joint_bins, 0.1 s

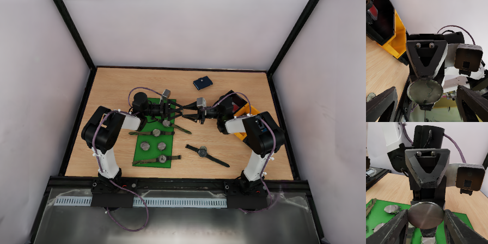R joints 23 104 42 61 -67 -11, 300 -10 195, 1 100 0, 98 -1 20, 39. L joints -22 104 43 63 67 -80, 303 11 197, 0 -100 0, -20 0 98, 65. Camera -203 19 972, 50 -2 -87, 1 -100 3

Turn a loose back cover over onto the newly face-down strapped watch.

128 128 128 128 128 128 90 128 128 128 128 128 128 180
